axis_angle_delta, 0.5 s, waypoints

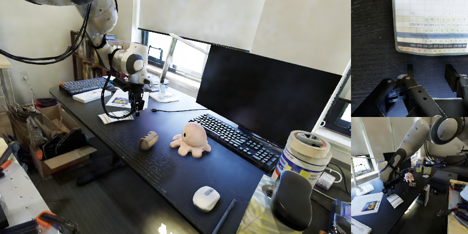R 666 257 16, 0 0 -100, 24 97 0, 49. Camera 43 -461 459, 73 53 -42, 64 -76 15

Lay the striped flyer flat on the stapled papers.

position: -2.5 0.8 -0.1; rotation: 0.29 -0.51 -0.81 0.5; gripper: 4.9
